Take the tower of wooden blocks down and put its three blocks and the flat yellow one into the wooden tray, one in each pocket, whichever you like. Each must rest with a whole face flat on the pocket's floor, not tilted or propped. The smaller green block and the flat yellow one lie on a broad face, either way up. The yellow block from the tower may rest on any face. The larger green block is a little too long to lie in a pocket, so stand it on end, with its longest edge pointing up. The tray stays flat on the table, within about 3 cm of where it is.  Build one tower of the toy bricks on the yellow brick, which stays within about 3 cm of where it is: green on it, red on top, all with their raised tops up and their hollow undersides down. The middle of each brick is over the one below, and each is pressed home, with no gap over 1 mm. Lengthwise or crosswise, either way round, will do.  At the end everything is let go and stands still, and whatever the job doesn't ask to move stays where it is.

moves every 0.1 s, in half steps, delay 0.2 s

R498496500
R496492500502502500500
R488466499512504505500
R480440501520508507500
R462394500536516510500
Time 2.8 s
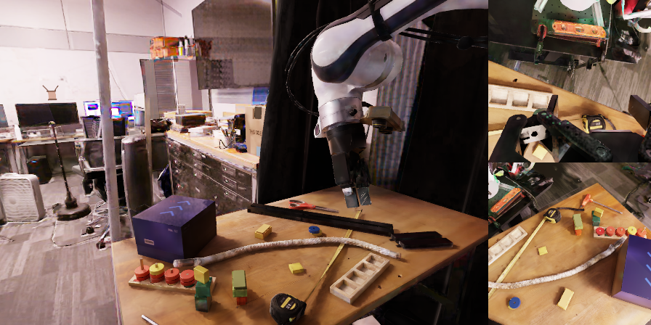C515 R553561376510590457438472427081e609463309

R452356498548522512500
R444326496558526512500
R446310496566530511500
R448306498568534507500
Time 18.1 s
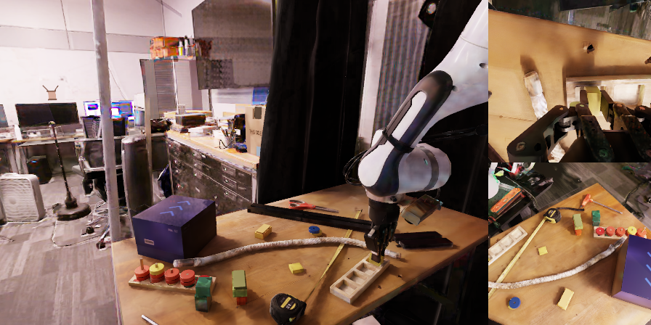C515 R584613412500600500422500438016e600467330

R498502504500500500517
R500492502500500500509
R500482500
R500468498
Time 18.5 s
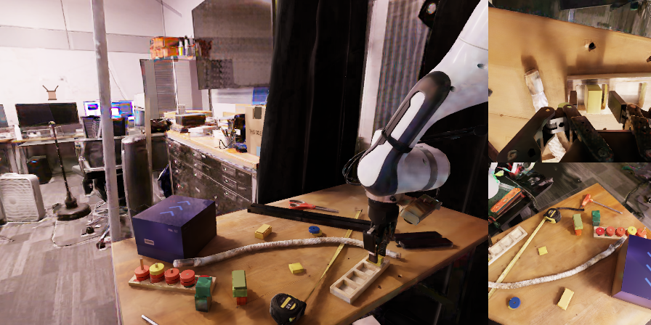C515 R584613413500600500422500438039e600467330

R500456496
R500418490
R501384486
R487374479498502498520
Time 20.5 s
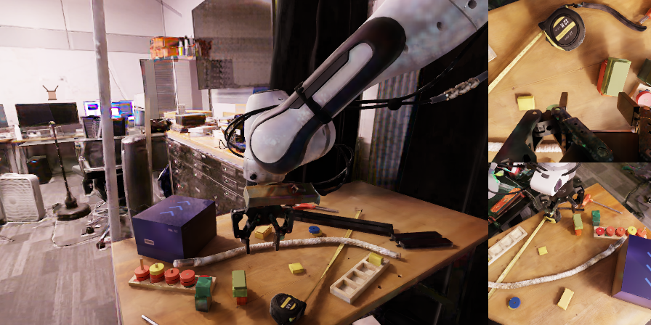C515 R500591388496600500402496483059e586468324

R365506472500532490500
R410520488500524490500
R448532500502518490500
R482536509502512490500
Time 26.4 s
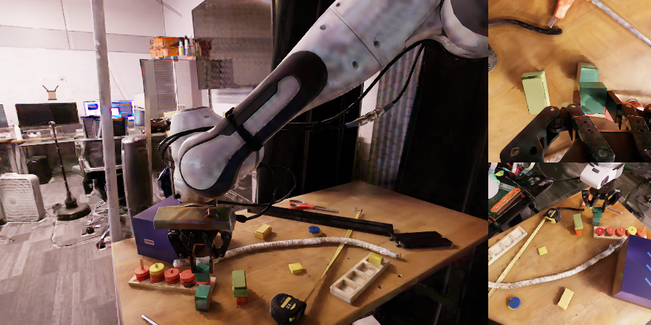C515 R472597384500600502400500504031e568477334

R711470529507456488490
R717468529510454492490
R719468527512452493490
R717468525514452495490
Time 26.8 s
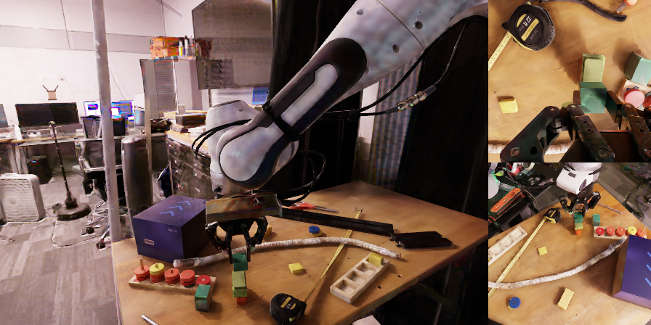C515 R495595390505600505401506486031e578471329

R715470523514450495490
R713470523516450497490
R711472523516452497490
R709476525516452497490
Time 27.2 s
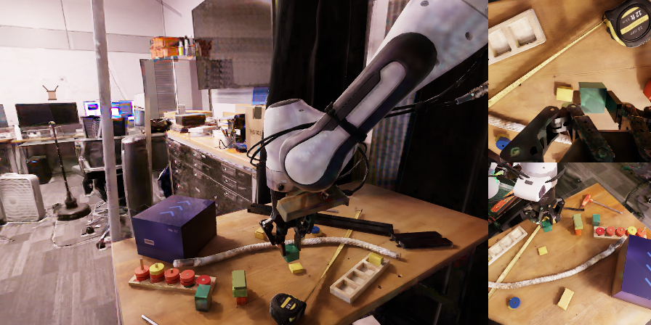C515 R525595397507599512407511465031e593466320

R707482525516452497490
R683506522516458499490
R659528517514462499490
R610548509510472500490
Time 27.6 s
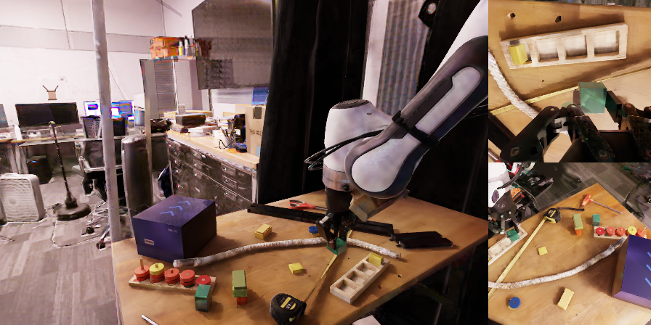C515 R555595403505598521417516446031e605463311

R570560503506480498490
R536550504504488498490
R518540509502492498490
R511520512
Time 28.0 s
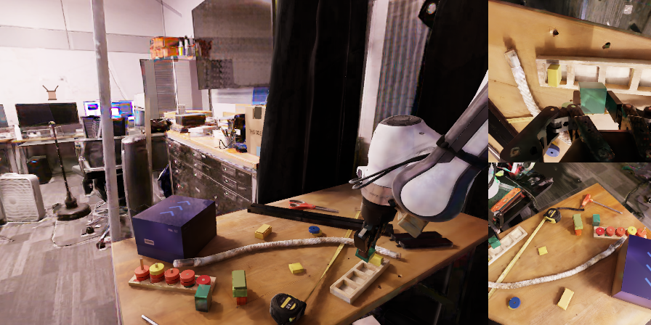C515 R572603403501597526425518437031e608463310

R507506514
R507496514
R507490516
R509488516
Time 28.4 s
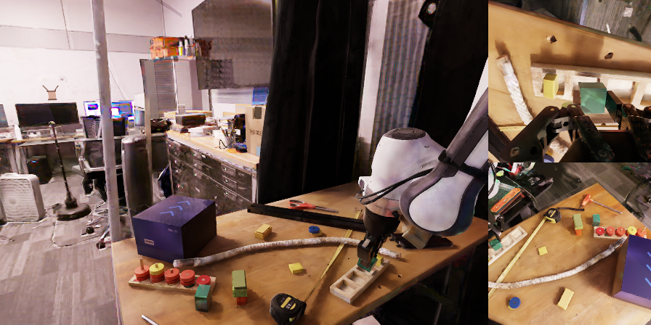C515 R573608403500597526426517435031e606464315

R509488516
R507490514
R506492510
R504494504
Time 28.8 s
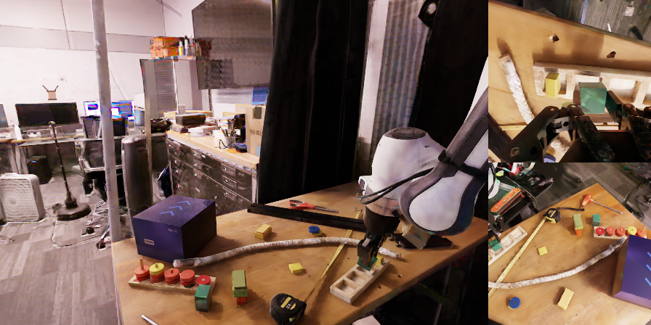C515 R573607404500596526426518435031e605464315

hold
hold
hold
hold
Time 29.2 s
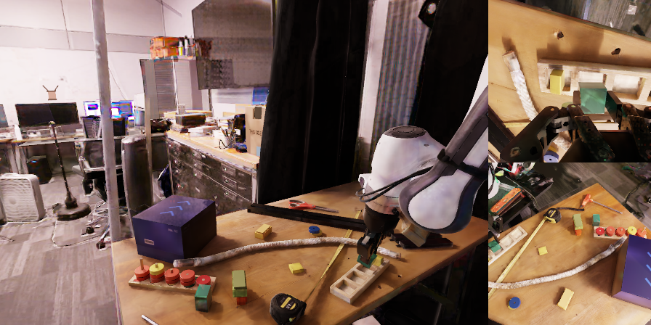C515 R573606405501596527426519435031e605464315

hold
hold
hold
hold
hold
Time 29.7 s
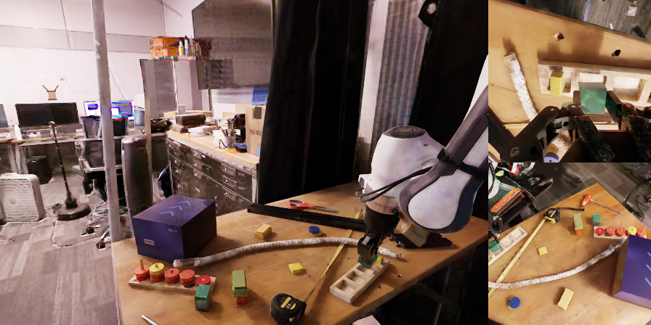C515 R574607405501596527426519435031e605464315

hold
hold
hold
hold
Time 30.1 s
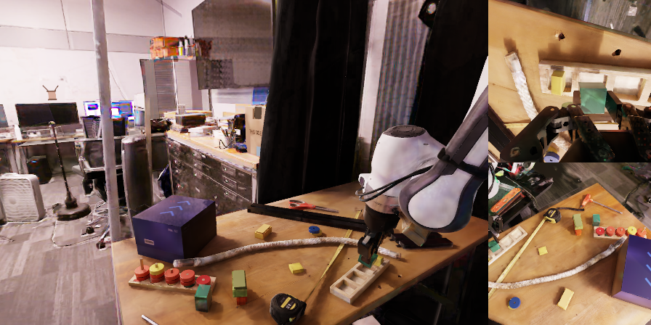C515 R574606405502596527426519435031e605464315

hold
R498506500
R498510500498500498490
R498520500
R500528502
R500532504
R502534506
R498528510
R495522514
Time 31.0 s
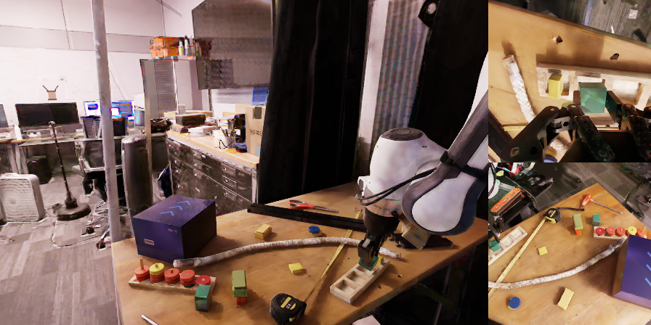C515 R574608403503596526427520435031e605464316

R493516512
R494514510
R494512504
R494512498
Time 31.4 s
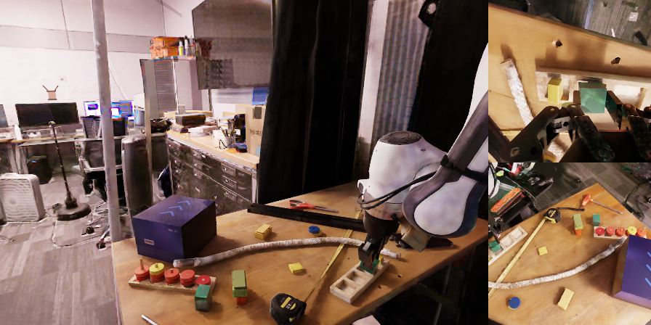C515 R575610403504597526427521435031e604464318

R496512496
R496512496
R496512496
R496512496
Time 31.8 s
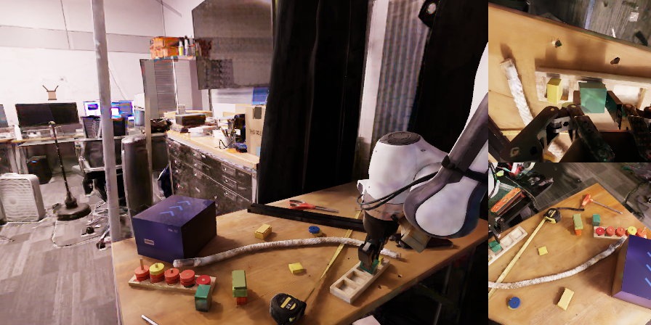C515 R574610403505596526427521435031e604464318

R496512496498500506490
R496514496494500506490
R496514498488500505490
R498516498484498505490
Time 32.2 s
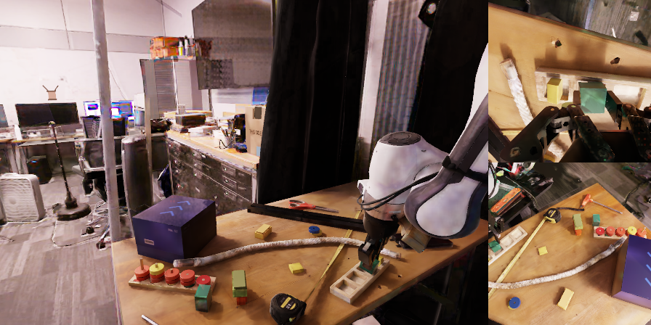C515 R574610403504596526426521436031e604464318

R498518498480498503490
R500516500480496501490
R500514504478496499490
R500510508478498499490
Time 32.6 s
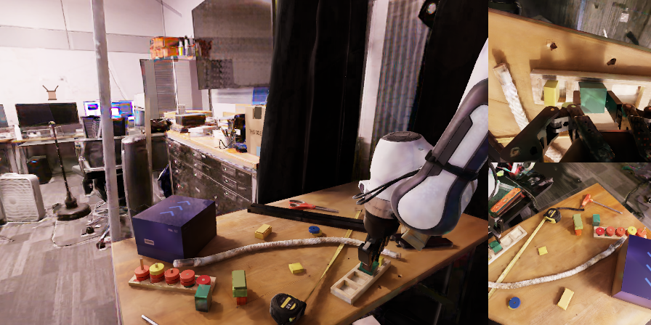C515 R574611403501598520425514435031e603464319

R498510510478498499490
R497510512478498499490
R497510512478498501490
R497510512478498501490
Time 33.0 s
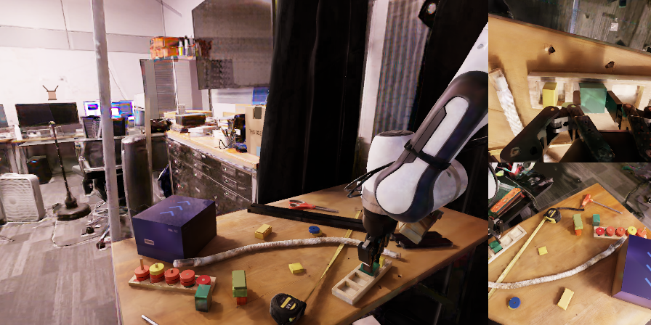C515 R575612402501599511425508435031e603464320

R496510510482498501490
R496508510486498501490
R494506508490498502490
R494504506492498500490
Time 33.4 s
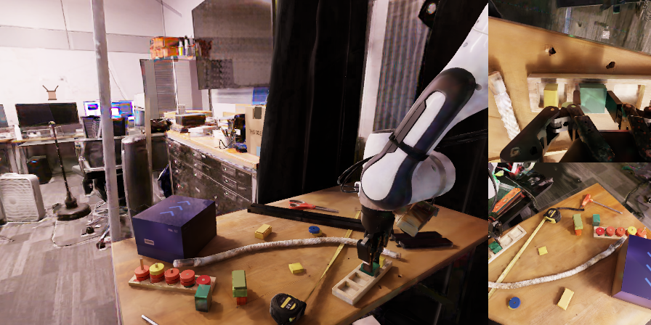C515 R575613403501600503424503435031e601465323

R494504504494498500490
R494502504494498500490
R494502504
R498502504
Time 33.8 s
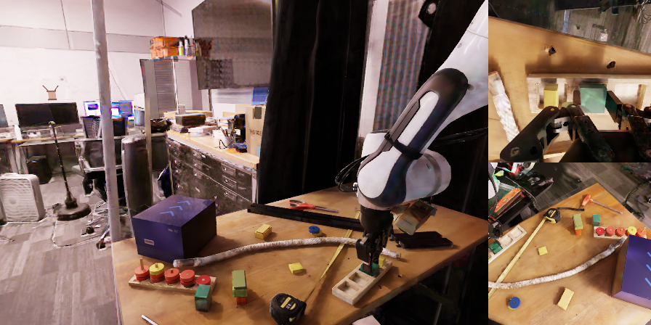C515 R575613403501600501424501435031e600465324

hold
hold
hold
hold
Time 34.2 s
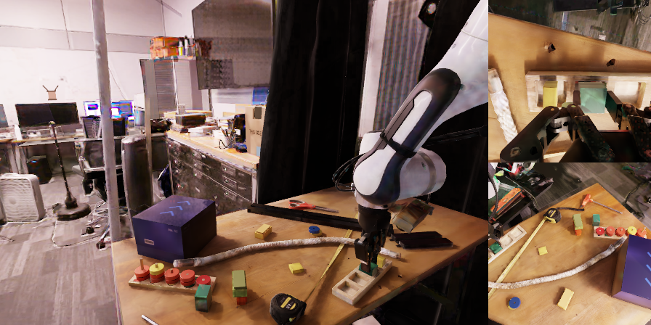C515 R574613404501600499425500434031e600466326

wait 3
R498500498
hold
hold
R500500498500500502516
R500500498500500502516
R500500500500500500516
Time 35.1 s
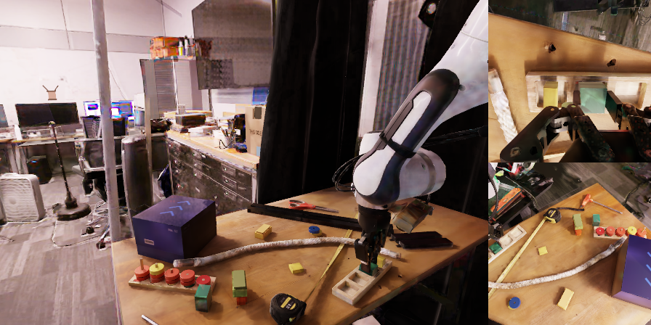C515 R574614404501600499425500434031e600466326

R500500500500498500510
R500496500
R500492500
R500482500
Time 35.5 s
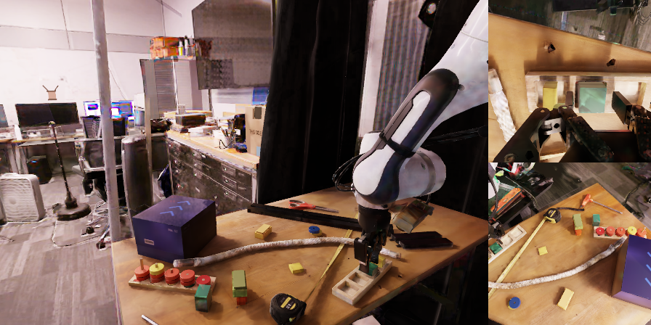C515 R574614404500600499425500434047e600466326

R500472500
R500446500
R500424500
R500406500502498500508
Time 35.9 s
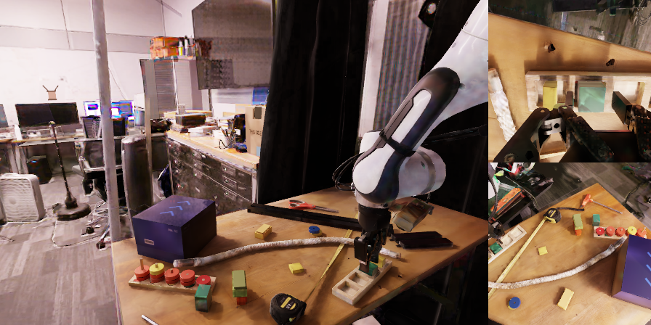C515 R574612404500600499425499434047e600465325

R500396500504496498508
R480418503504482498507
R460446504504468498500
R424474509502444498500
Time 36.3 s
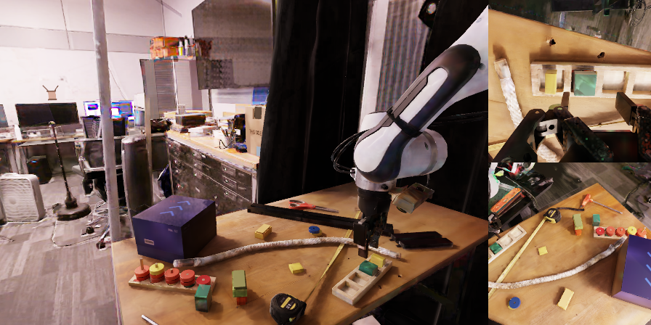C515 R573601404499600498427498432056e605464318

R395492514502426496500
R375500519500414496500
R363506526500408496500
R361510530498406496500
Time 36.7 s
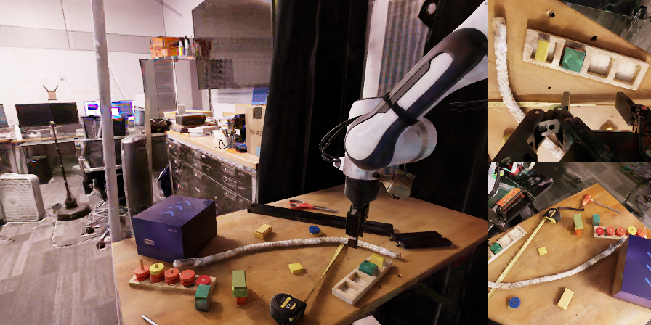C515 R562595405499600500448500414056e605464315

R360514534498404496500
R377532533498416496500
R393548531498426496500
R427570527498450496500
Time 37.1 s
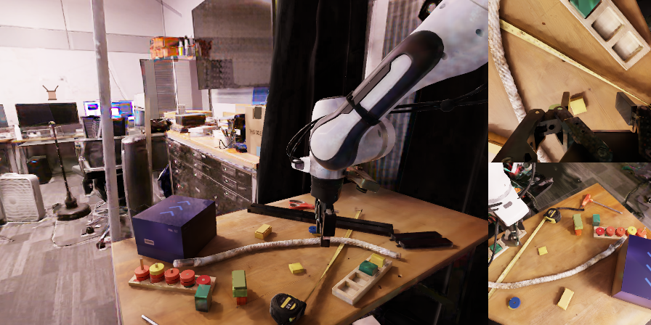C515 R541595407499600501495501400056e596465322

R451582524498468498500
R471572523500484500500
R483556521502492500500
R487532517
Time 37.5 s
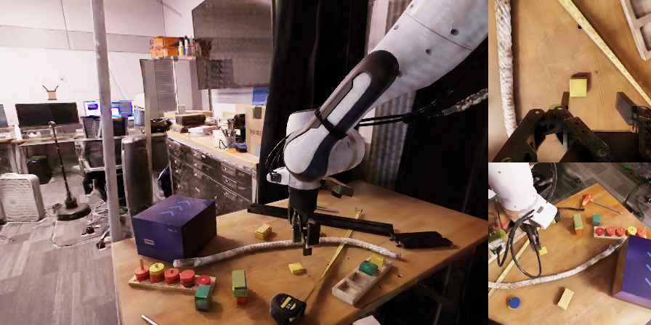C515 R531603408501600499521499402056e587469330

R487514515
R487504513
R487502513
R488504511
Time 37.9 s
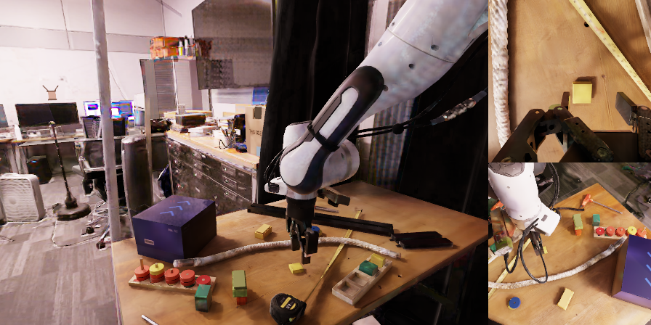C515 R531609409502600498523498403056e584471333

R492504510
R496506508
R498504506
R500504504
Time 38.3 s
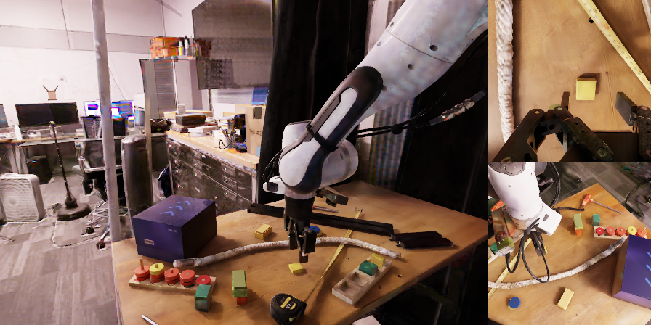C515 R529608410501600500524499403056e583471334

hold
hold
hold
hold
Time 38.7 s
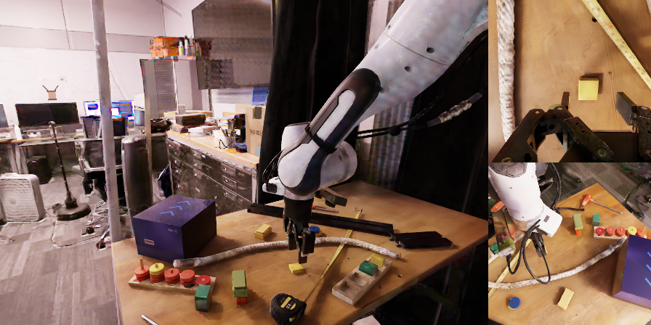C515 R529609410501600500524500403056e583471334

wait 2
R500502500
R500506500
R500522502
R498536502
R500548502
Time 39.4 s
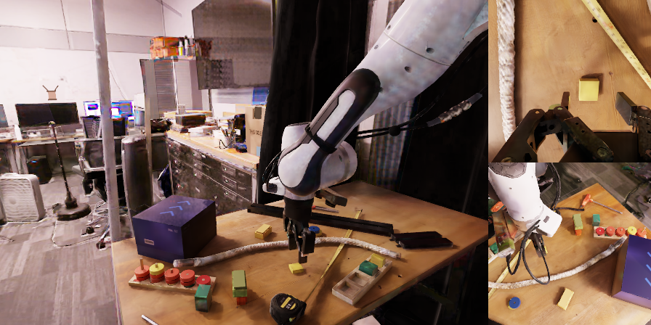C515 R529609411501600500523500403056e582472335

R500552500
R500544500
R500532500
R500518502
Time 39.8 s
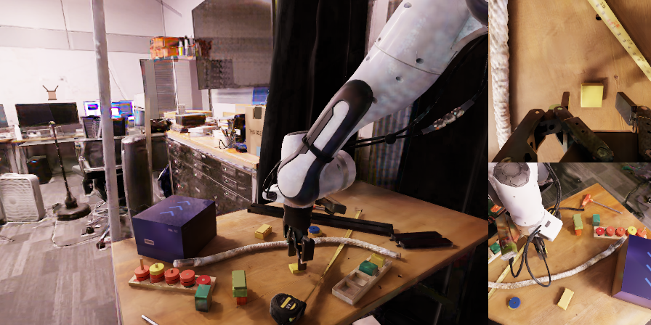C515 R529615411501600500523500403056e580473337

R500506502
R500500502500500502460
R500498502500500502460
R500500502500500502460
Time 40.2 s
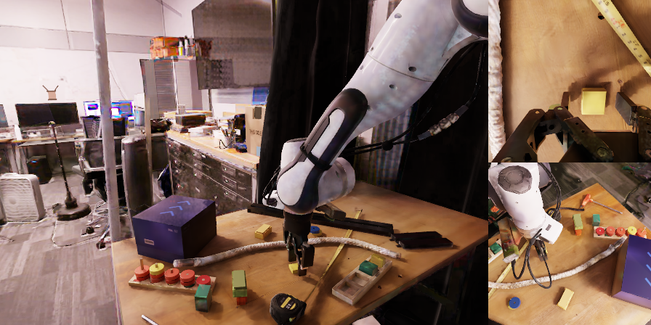C515 R529618411501600500523500403055e578475339

R500500500500498500468
R500500500500498500476
R500500500500500500485
R500500500500500500486
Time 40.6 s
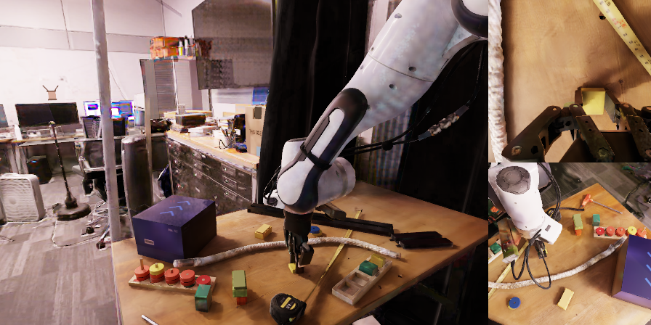C515 R529618411500600500523500403027e579475339

R500500500500500500486
R500490500
R500478500
R500442498
R502406496
R517378483498494498490
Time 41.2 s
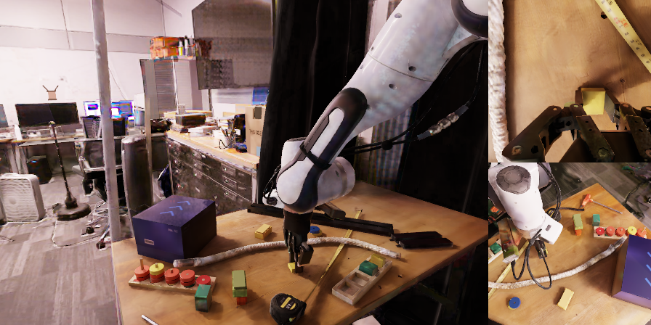C515 R528618411500600500523500403027e579474338

R531362469498488498490
R569390441500474496490
R602422416500460496490
R635470388500448496490
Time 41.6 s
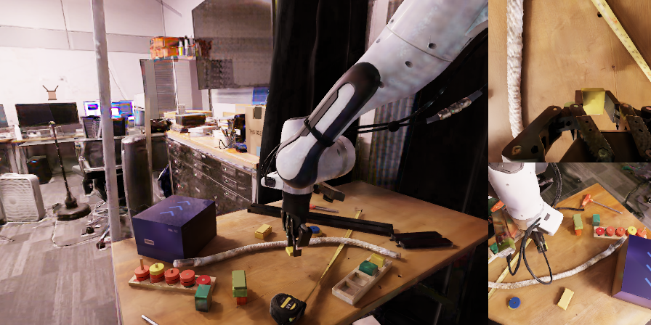C515 R527604411498600500527500404027e585470332

R652500370500440496490
R641528378500446496490
R621548391502452500490
R583560421504466500490
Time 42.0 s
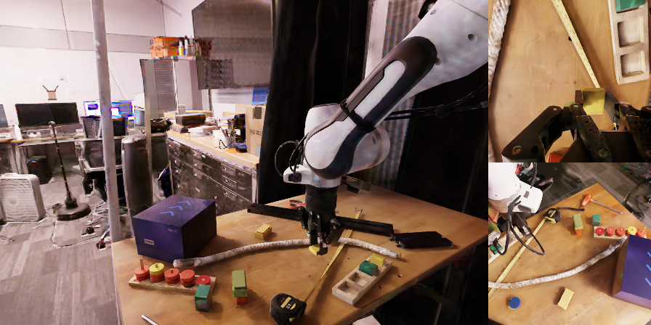C515 R542599399500600499550499413027e596465321

R556566446504476500490
R531552469504486500490
R521538485502492500490
R514524495
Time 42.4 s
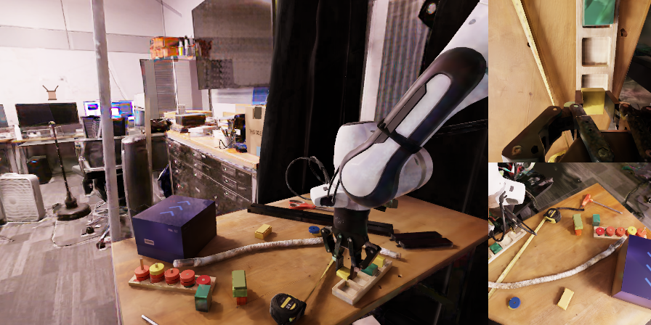C515 R554608388500600499563499423027e602464316

R510514498
R508508498
R508504496
R506504496
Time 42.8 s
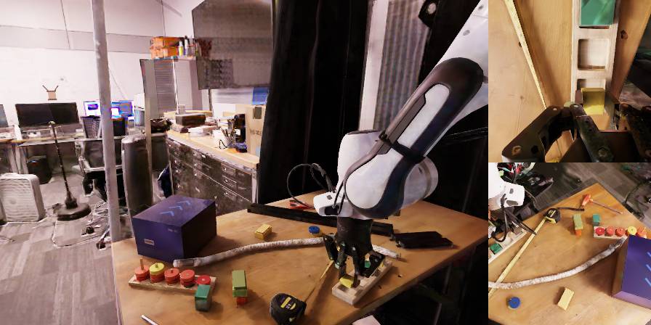C515 R555611387500600500565500424027e601464318

R506504496
R506504496
R504502494
R500502496
hold
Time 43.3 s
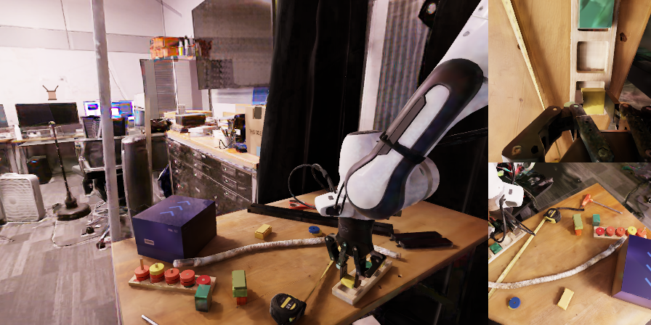C515 R556612388500600500565500424027e601464318

hold
hold
hold
hold
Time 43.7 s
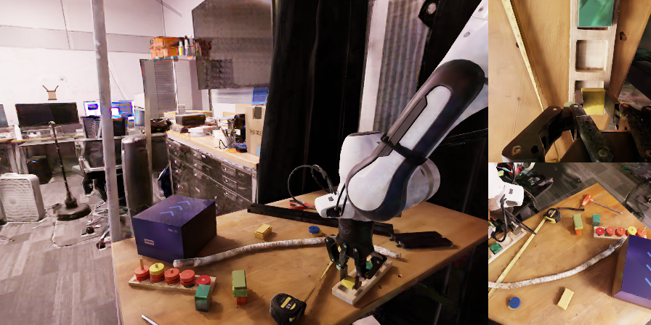C515 R556612387500600500566500425027e601464318

R500502502
R498504504
R498510504
R498518504
R498520502
R498522500
R498516500
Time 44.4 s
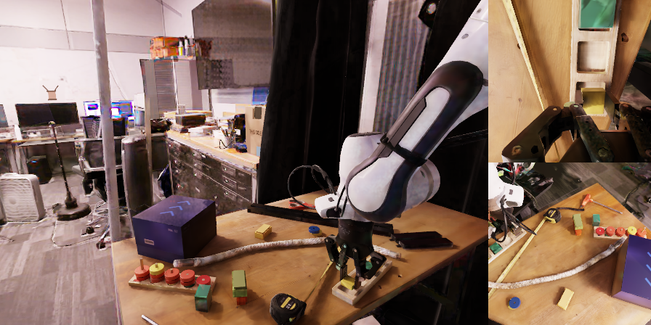C515 R556613388500600500566500425027e600464319

R498510500
R498506500
R498504502
R496502502
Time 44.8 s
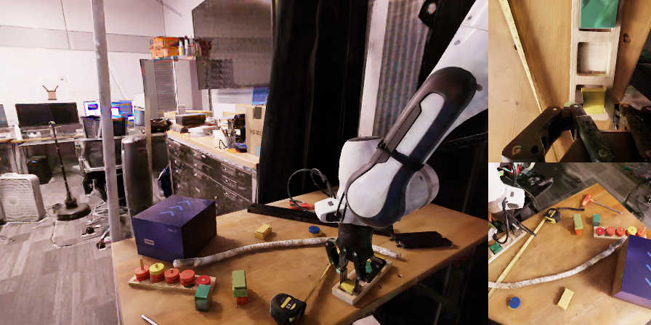C515 R556614388500600500566500425027e599465320

R496502500
R496502500500502500516
R496502500500502500516
R496502500500502500516
R498502500500502500509
